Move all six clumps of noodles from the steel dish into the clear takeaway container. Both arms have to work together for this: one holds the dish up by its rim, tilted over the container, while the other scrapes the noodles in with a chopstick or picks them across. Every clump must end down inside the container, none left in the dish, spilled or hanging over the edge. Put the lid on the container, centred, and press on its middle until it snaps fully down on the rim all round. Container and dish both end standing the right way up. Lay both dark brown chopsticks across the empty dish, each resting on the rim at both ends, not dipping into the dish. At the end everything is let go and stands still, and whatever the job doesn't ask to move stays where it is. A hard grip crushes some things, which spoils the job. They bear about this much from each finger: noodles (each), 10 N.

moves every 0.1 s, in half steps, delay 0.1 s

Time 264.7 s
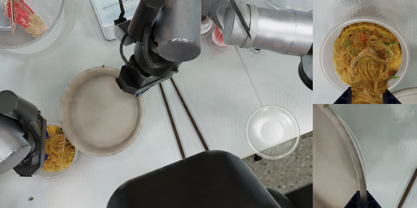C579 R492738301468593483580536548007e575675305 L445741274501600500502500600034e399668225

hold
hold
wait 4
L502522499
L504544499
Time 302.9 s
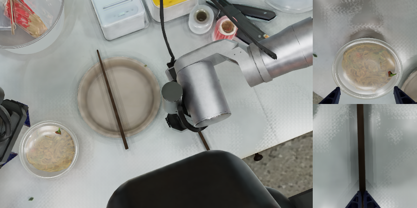C579 R526763290500600499591500543005e580663307 L435729277500600500538499593060e397654224

R495448503e511484499
R496458501
R498478501
R498492501
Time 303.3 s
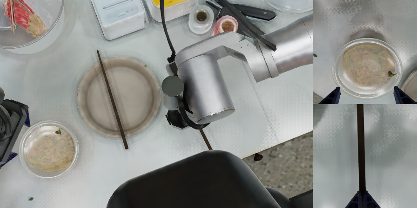C579 R525754290500600500591500542005e582659307 L435729277500600500538499593060e397654224

hold
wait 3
R478500506500502500496
R457500513500504500496
R438498522502506501496
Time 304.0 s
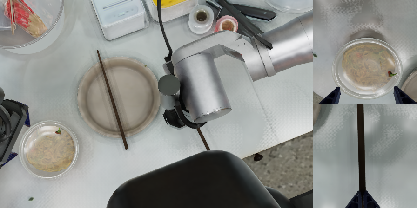C579 R522753291500600499591500542005e579659307 L435729277500600500538499593060e397654224

R433500525502508501496
R436500522500508500496
R438500522500508500496
R431500525502508501496
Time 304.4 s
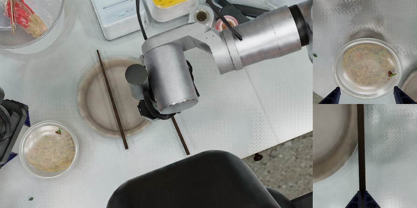C579 R510753295500600500593500537005e568662309 L435729277500600500538499593060e397654224

R435498524502508501496e445522495
R435498524500508500496e446522492
R432502521500508500496
R441500519500508500496
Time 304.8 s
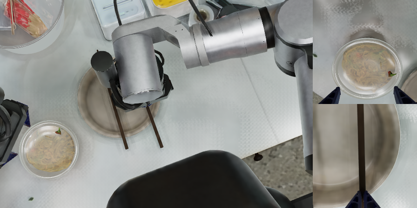C579 R496753299500600500595500533005e556665308 L435729277500600500538499593060e397654224

R456508517
R467518516500504500496
R481526507
R495532503
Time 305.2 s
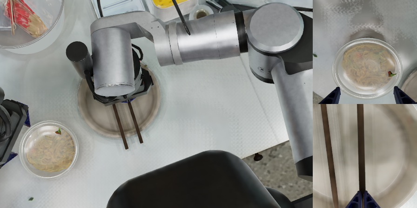C579 R487755302500600500595500530005e548667306 L435729277500600500538499593060e397654224

R502522501501502498514
R502508501500500500512
R501502502500500500508
hold
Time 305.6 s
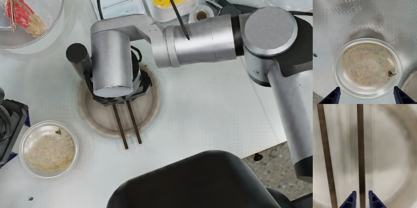C579 R487759302500600500596500529015e547669305 L435729277500600500538499593060e397654224

hold
hold
R500480500
R501460498
R504438501501500502507
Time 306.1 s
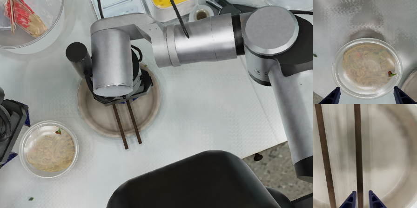C579 R487756302501600500596499529016e548668305 L435729277500600500538499593060e397654224

R511430499501500502507
R538436498502500501516e546480513
R562444494500500500513e567484512
R562458492498500501523
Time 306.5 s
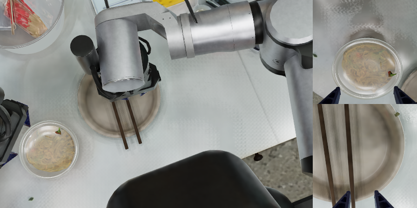C579 R493744302500600500596499529031e554662308 L435729277500600500538499593060e397654224

R547468494499498502518
R537478493500498500509
R530482496
R521486498
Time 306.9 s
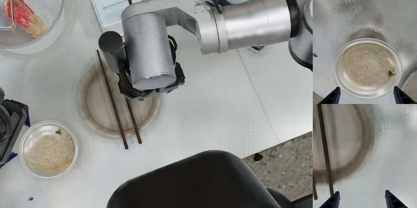C579 R503738301500600500596500529051e565659309 L435729277500600500538499593060e397654224

R518490496500500500509
R516490496500500500509
R513492497500502500505
R511492499
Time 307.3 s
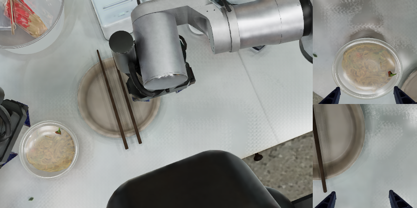C579 R507736301500600500596500529059e568657309 L435729277500600500538499593060e397654224

R511492499
R513492499
R513492499
R507496498
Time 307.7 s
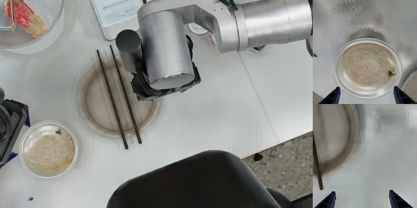C579 R509734301500600500596500529059e571656309 L435729277500600500538499593060e397654224

hold
hold
hold
hold
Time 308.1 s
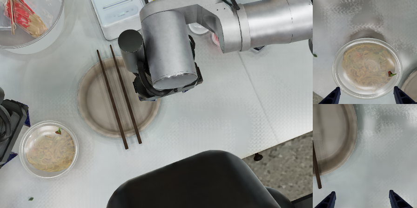C579 R510734301500600500596500529059e571656309 L435729277500600500538499593060e397654224

hold
hold
hold
hold
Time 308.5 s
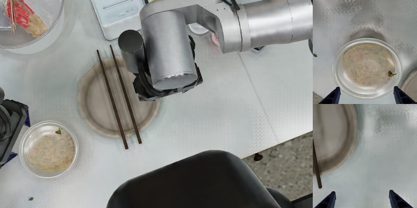C579 R510734300500600500596500529059e571656309 L435729277500600500538499593060e397654224

hold
hold
hold
hold
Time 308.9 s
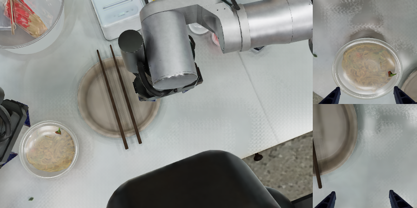C579 R510734300500600500596500529059e571656309 L435729277500600500538499593060e397654224

hold
hold
hold
hold
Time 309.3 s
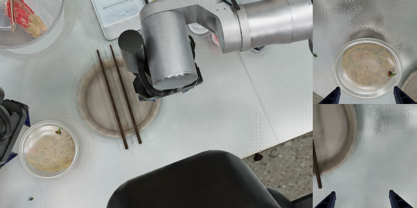C579 R510734300500600500596500529059e572656309 L435729277500600500538499593060e397654224

done
